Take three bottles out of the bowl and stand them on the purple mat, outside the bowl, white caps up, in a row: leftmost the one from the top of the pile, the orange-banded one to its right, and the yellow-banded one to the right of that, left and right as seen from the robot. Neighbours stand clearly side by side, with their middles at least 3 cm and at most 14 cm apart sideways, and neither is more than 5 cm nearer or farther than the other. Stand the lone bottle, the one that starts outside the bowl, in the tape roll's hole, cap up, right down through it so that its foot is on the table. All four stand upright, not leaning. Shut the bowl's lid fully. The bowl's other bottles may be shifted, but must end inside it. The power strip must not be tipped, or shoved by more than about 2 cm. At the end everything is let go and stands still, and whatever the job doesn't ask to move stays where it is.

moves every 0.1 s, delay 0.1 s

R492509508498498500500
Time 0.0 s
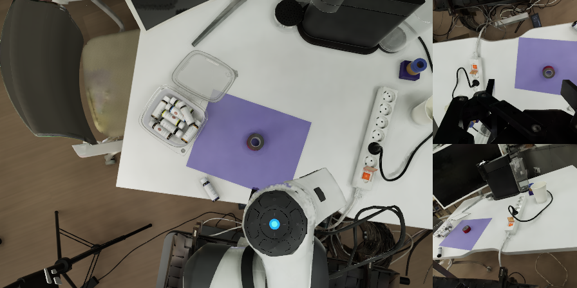C583 R534687245524597500407523530089e516617125

R483519516497495500500
R476527524496494500500
R471531528495493501500
R469532530494494501500
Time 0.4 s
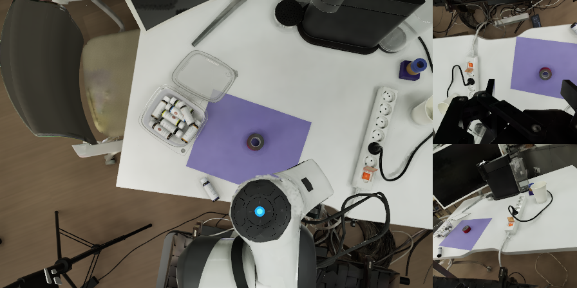C583 R531692249525597499406525525089e517614130

R467530532494494502500
R466528533495495502500
R465528534495495502500
R465527534495496502500
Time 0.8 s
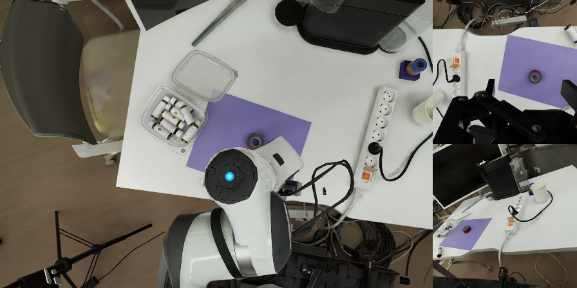C583 R522702256525597496405526516089e518609143

R466527534495495501500
R467527534495495501500
R469527535495495500500
R470527536495495500460
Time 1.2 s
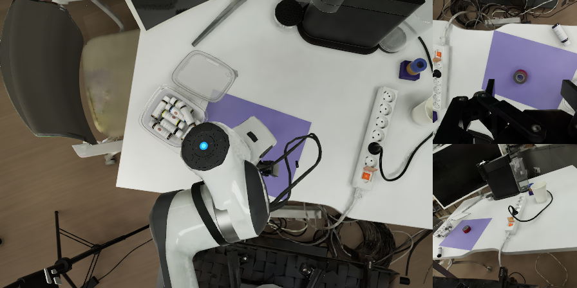C583 R513710264524597493403524508089e519605158

R470528537495495499460
R470528537495495499460
R470529537495495500470
R470529537496495500480
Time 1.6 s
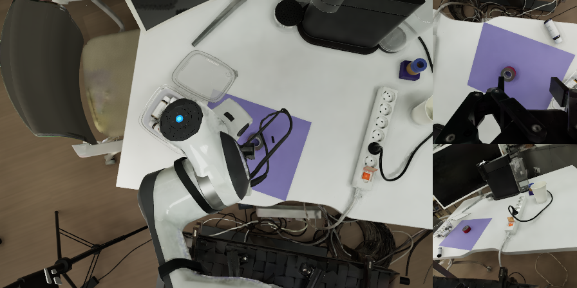C583 R504719272525596489403525500060e521605175

R470529537496495500490
R469529537496495500500
R468530537496495500500
R468530537495495500500
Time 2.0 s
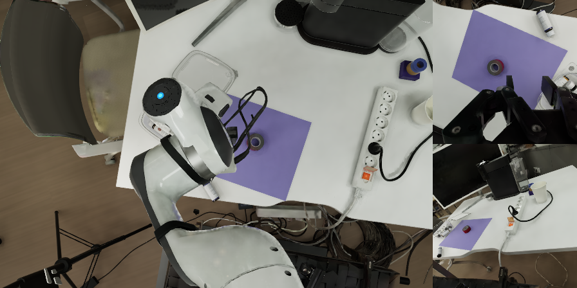C583 R496727280525596487403524493045e522608192

R468531536495495500500
R469531535494495499500
R471530534494495498500
R472530533493494498500
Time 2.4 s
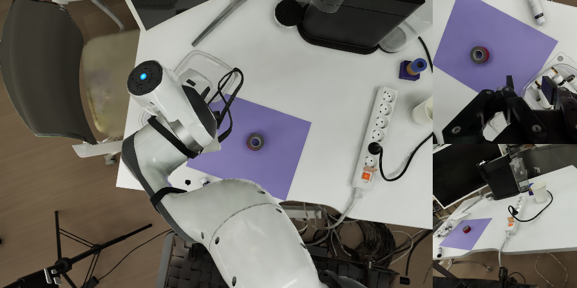C583 R487737289525596485404522485045e523615208

R473530533493494498500
R475531534493493498500
R477533534493492498500
R479533533492491498500
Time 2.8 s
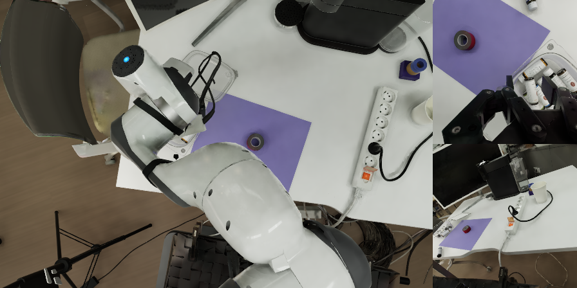C583 R478746297526595481405521477045e521625222

R481531530492490498500
R486525526493492498500
R491522522494492498500
R497519518495493498500
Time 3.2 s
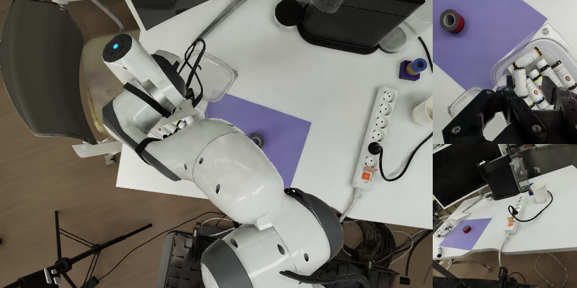C583 R472756303527594477407519468045e517637232

R500516515495493498500
R502513512496494498500
R502511511497495498500
R502509510497495498500
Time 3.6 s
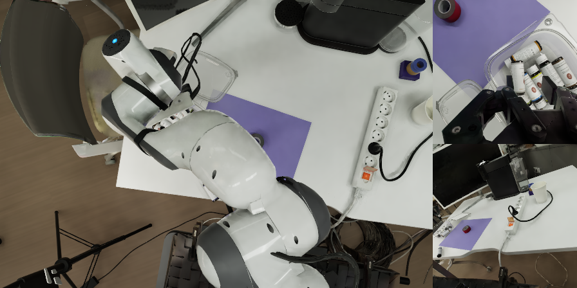C583 R470761306528593475409517462045e515644236

R503507509497495497500
R503507508497495497500
R503507508498496497500
R503505507498496497500
